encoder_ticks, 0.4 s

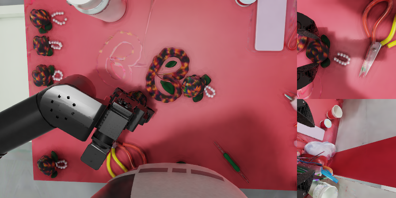R joints 58 -8 -49 -159 -30 44 32, 264 -351 255, 79 18 -59, 23 -97 0, 92. L joints -15 43 -60 -120 -68 -58 -82, 146 110 19, 0 -1 -100, 55 83 -1, 55. Camera 282 -24 870, -15 12 -98, -1 -99 -12
2713,1959,1491,244,1712,2551,2411,92,1872,2533,1364,688,1275,1384,1117,55

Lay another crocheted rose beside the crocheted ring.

2713,1959,1491,244,1712,2551,2411,92,1870,2534,1363,687,1278,1385,1113,78
